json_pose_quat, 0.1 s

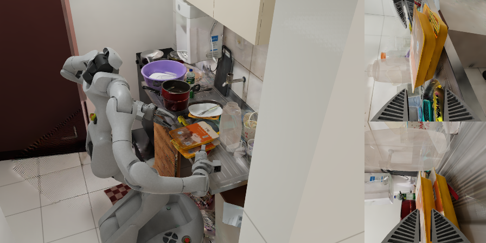R 407 -168 89, 46 87 -19, -8 -17 -98, 19. L 334 144 85, 73 -63 -26, -20 16 -97, 61. Camera -221 -1446 1234, 30 77 -56, 93 -37 0
{"right": {"position": [0.407, -0.168, 0.089], "rotation": [0.618, -0.749, 0.182, -0.154], "gripper": 0.019}, "left": {"position": [0.334, 0.144, 0.085], "rotation": [0.248, -0.335, 0.719, -0.557], "gripper": 0.061}}

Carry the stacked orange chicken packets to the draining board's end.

{"right": {"position": [0.409, -0.181, 0.081], "rotation": [0.622, -0.748, 0.176, -0.152], "gripper": 0.021}, "left": {"position": [0.340, 0.132, 0.084], "rotation": [0.239, -0.305, 0.722, -0.573], "gripper": 0.062}}
